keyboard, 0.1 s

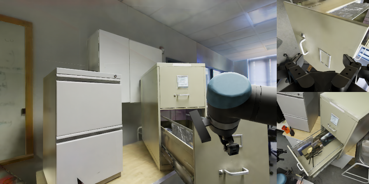R 290 153 486, 38 57 73, -10 -76 64, 85. Camera 539, 0 -3 100, 100 2 0

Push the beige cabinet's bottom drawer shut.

> a1 w5 x40
